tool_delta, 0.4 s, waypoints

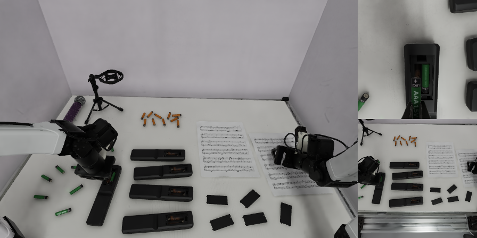R 415 639 549, -4 58 81, -99 -16 6, 94. L -232 611 425, 3 97 26, 99 0 -11, 9. Camera 670, 1 65 76, 100 -2 0

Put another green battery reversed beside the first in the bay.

R500500500500500500500 L501503512500500500491
